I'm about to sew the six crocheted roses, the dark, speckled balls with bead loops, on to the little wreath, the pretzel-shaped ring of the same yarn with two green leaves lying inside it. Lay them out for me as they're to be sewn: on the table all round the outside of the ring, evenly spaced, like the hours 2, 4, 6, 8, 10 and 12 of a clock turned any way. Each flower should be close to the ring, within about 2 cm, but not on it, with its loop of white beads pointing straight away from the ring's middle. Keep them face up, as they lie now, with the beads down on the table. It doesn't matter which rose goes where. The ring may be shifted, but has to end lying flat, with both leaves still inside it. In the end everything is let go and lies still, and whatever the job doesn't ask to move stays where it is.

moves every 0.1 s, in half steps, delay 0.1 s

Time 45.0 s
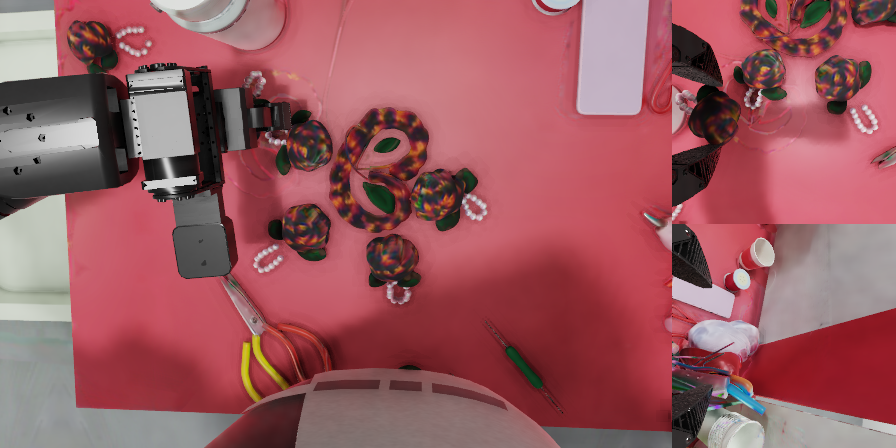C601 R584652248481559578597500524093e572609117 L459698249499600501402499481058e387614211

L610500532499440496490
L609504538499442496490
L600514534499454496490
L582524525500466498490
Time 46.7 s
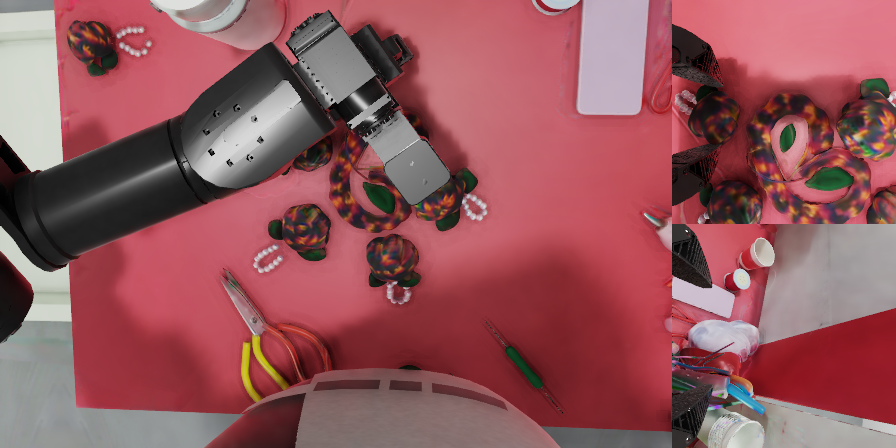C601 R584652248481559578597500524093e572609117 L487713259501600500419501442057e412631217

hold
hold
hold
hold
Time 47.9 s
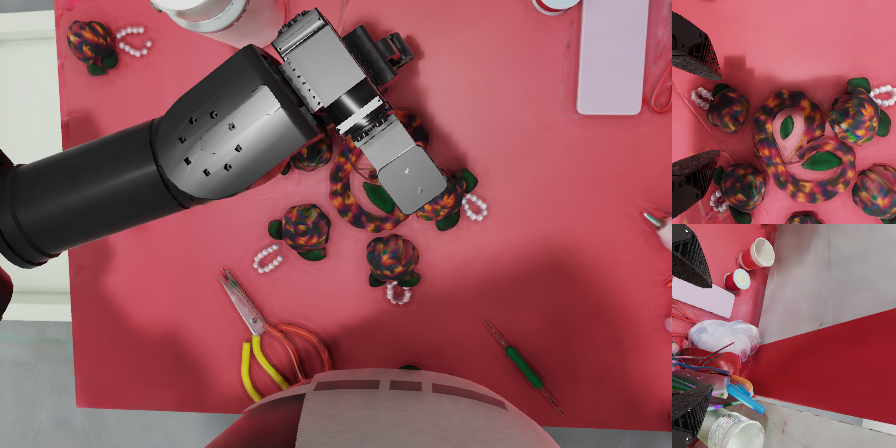C601 R584652248481559578597500524093e572609117 L484698256503600498420501441071e404626216

L401442431491486494500e387444452
L396448426490486492500e381428441
L382458435490484492500
L380462446490482492500
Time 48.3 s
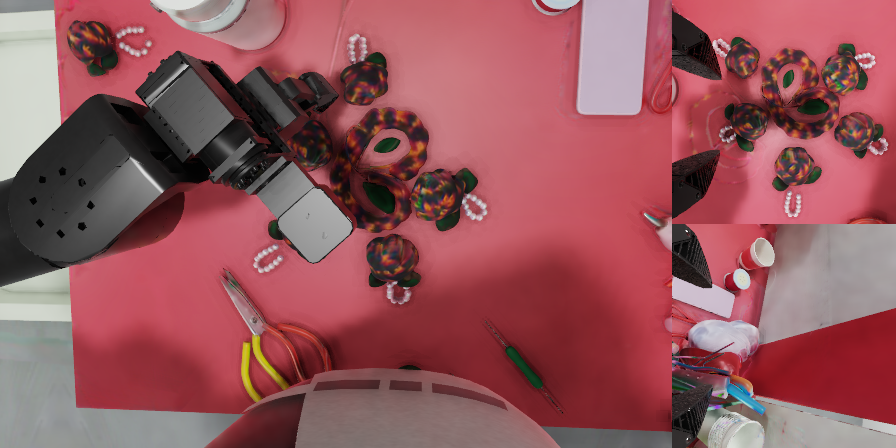C601 R584652248481559578597500524093e572609117 L464688241510599491426501432071e385613206

L377476476491482494500
L382488500491484494500
L378504533493482493500
L378516554493480493500
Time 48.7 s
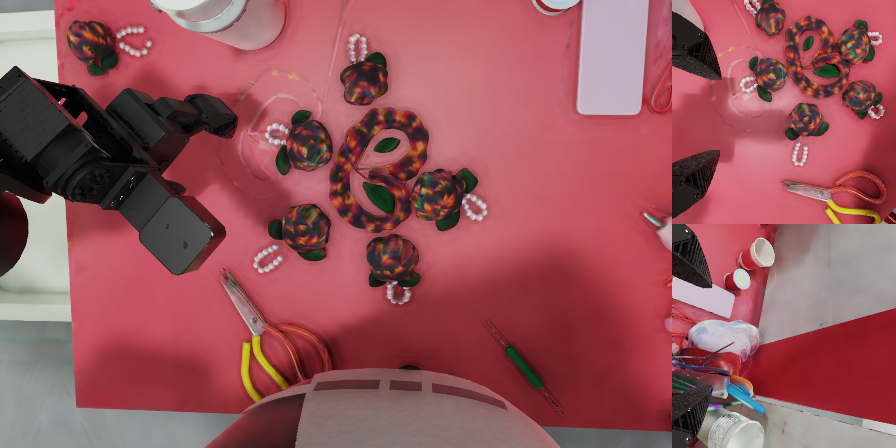C601 R584652248481559578597500524093e572609117 L445685238518597485433501425071e371597196

L382528577492480491500
L387536593492480491500
L395540603492480491500
L405542601494482491500
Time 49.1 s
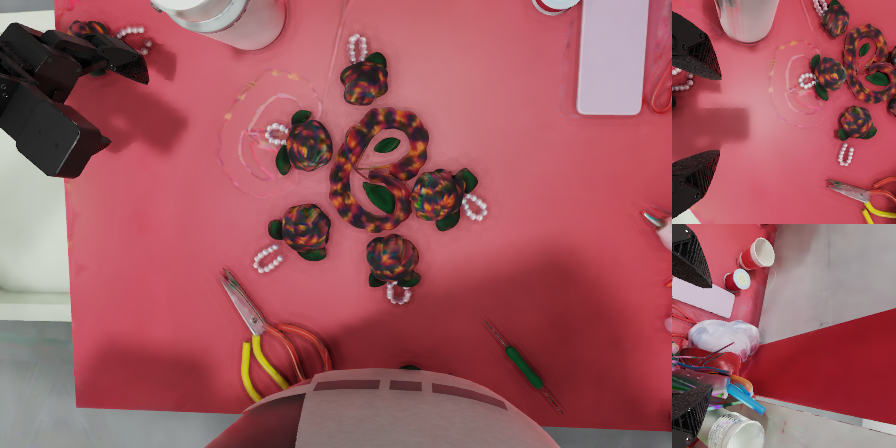C601 R584652248481559578597500524093e572609117 L421692255528594481444500417071e371595198

L421542588497486493500
L434542572497488494500e549564552
L462536546499492496500e540548537
L482528526499494496500
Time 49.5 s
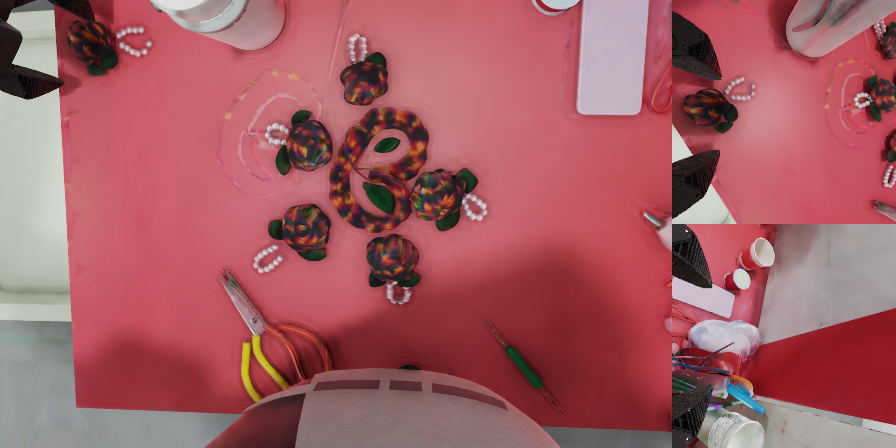C601 R584652248481559578597500524093e572609117 L407700269534592481451500413071e377605206

L496514511
L499504506
hold
hold
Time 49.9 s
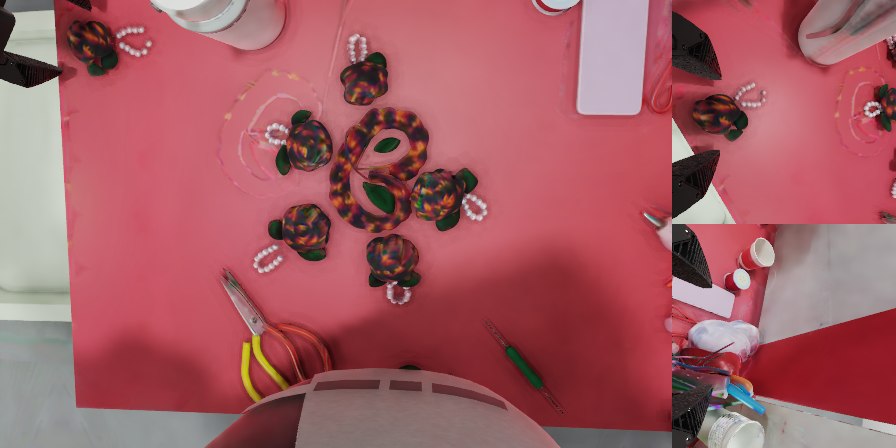C601 R584652248481559578597500524093e572609117 L407702270535592481451500413071e381608208

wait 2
L501514504
L500528508
L501544508
L501552508
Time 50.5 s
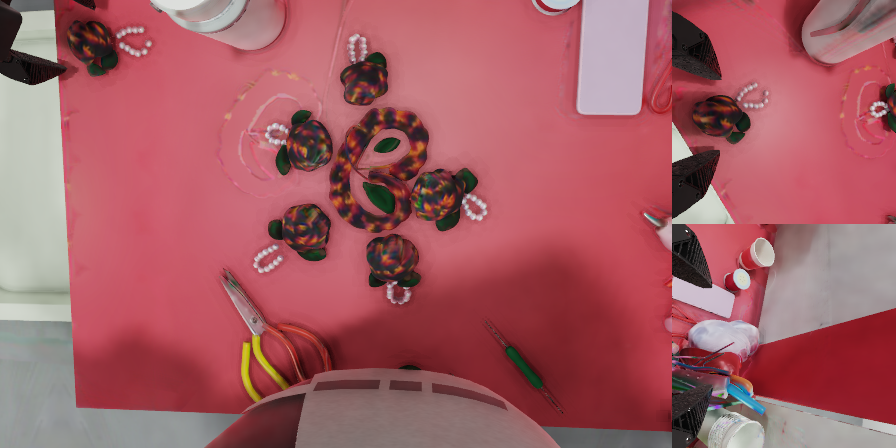C601 R584652248481559578597500524093e572609117 L407707271534592481451500413071e383610211

L503542504
L502526502
L498512500
L500504500
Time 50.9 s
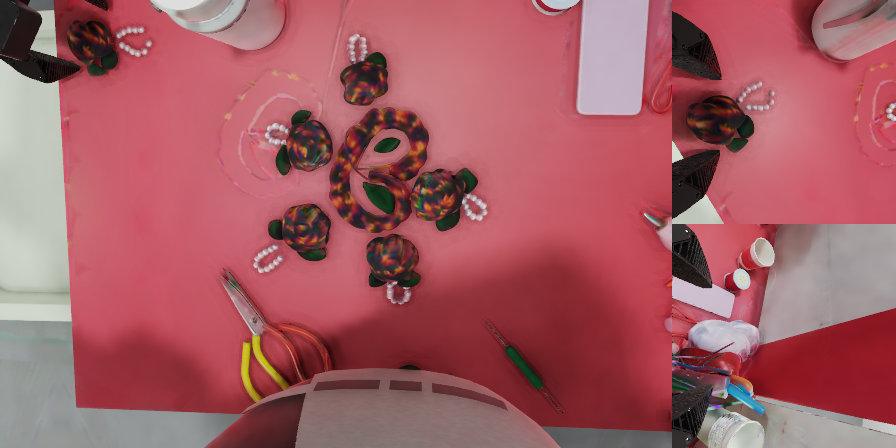C601 R584652248481559578597500524093e572609117 L407713271535592481451500413071e387613214

hold
hold
hold
L500500502500500500460
L500500500500500500460
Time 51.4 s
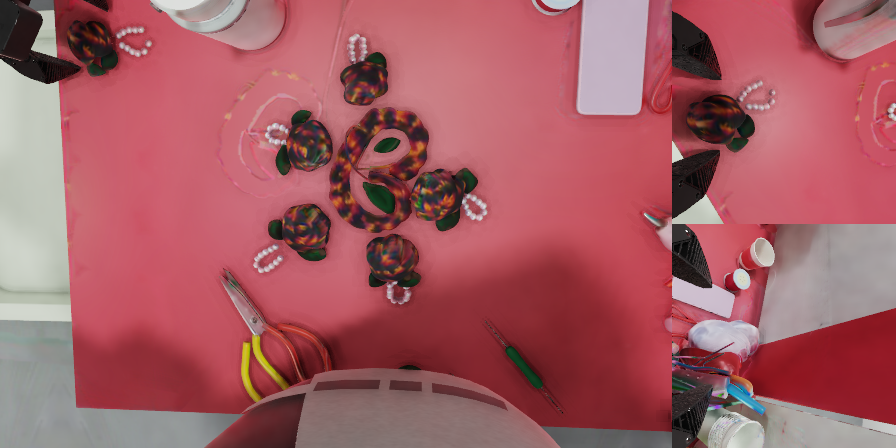C601 R584652248481559578597500524093e572609117 L407713272535592481451500413064e388613214

L500500500500500500460
L500500498500500500477
L498484498500500500480
L498468498500500500480
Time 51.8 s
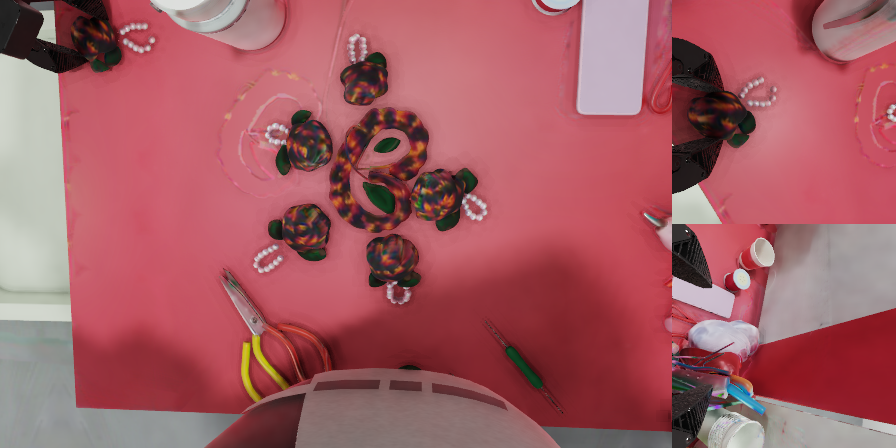C601 R584652248481559578597500524093e572609117 L408712271535592480451500413044e386612213

L501442496500498500480
L506428491
L529438458502494500490
L550456429502490502490
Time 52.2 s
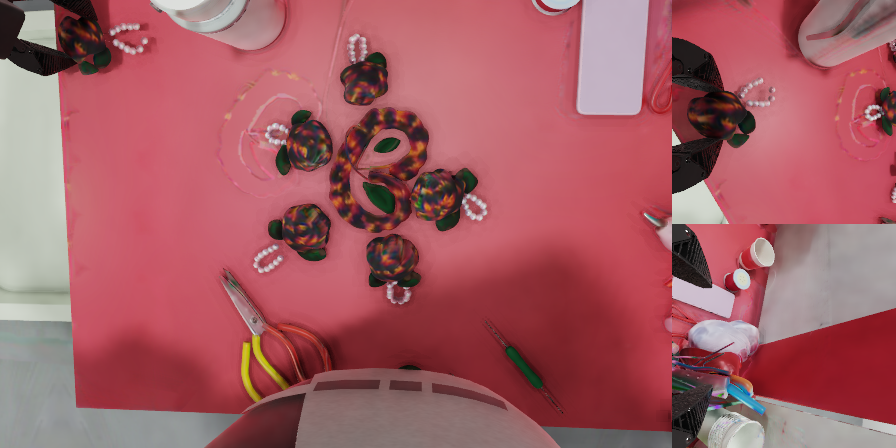C601 R584652248481559578597500524093e572609117 L410700270536592483455501411044e378606205

L570480395498488500490
L582492385500484500490
L591498377498482500490
L599498377496482499490
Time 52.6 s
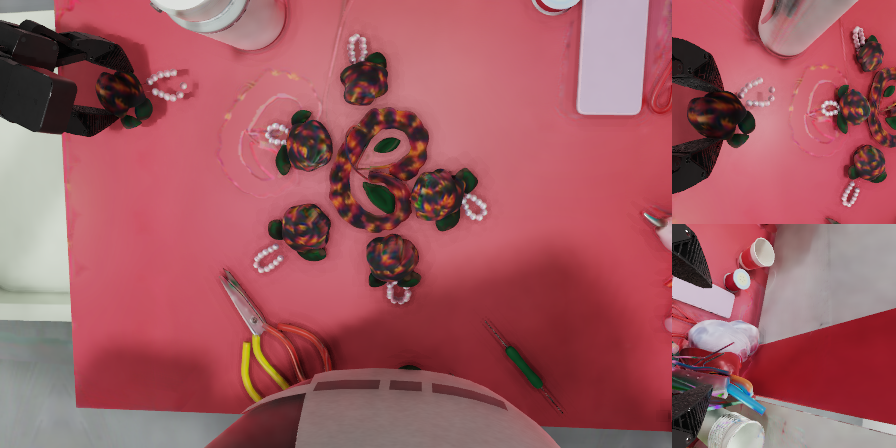C601 R584652248481559578597500524093e572609117 L426698250537592489468502405044e369595192

L615498401496480499490
L625498421498478500490
L646494454499476496490
L656494474499478494490e556632495
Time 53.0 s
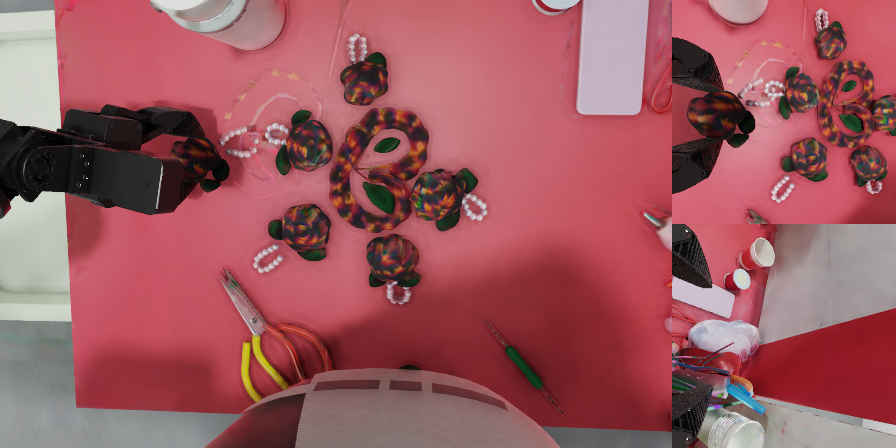C601 R584652248481559578597500524093e572609117 L448699235537593495485500401044e372599189

L658494505501476496490e585654508
L660492518499474494490
L657492533499478494490
L653492542501480494490
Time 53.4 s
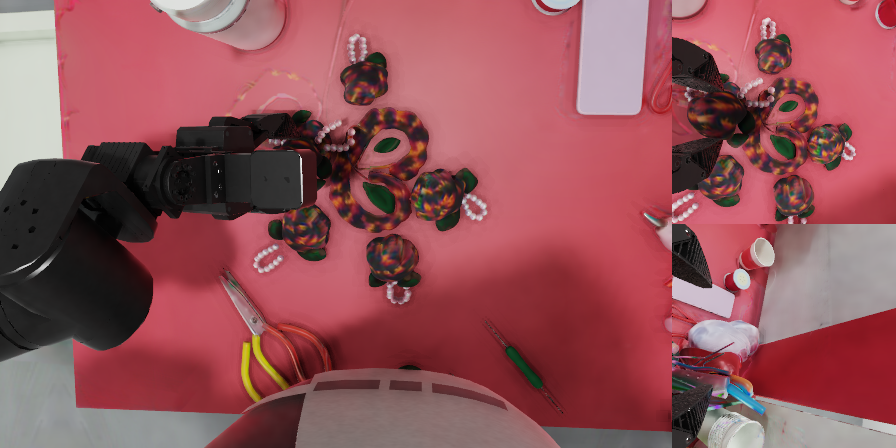C601 R584652248481559578597500524093e572609117 L473699238537593501502500400044e387622193

L647498545501480496490
L645502544500482498490
L623512538500488498490
L602522534502492500490
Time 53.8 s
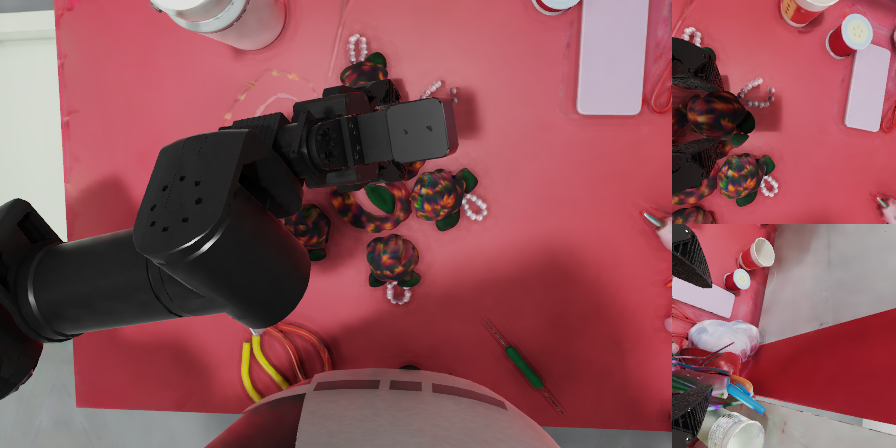C601 R584652248481559578597500524093e572609117 L504699248539592507517501401044e414637205

L555530520500494500490
L528528507e535514483
L505520503e515510483
L503508495
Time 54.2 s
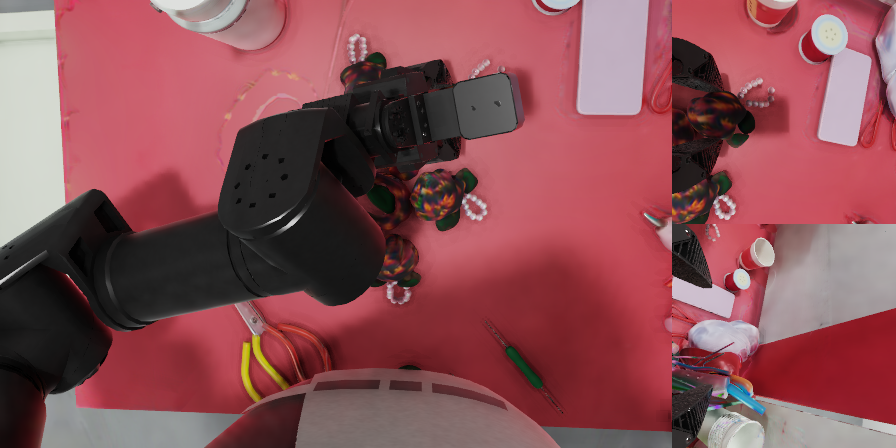C601 R584652248481559578597500524093e572609117 L512705251538592508519501402044e425641205

hold
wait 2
L502510502
L503522504
L500536502
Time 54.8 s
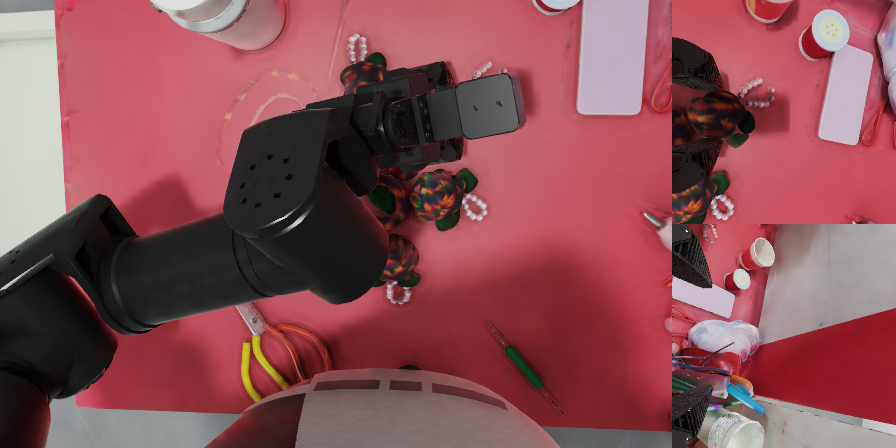C601 R584652248481559578597500524093e572609117 L512707251539592509519501402044e426641204

L500542502
L500534498
L500522498
L502508498
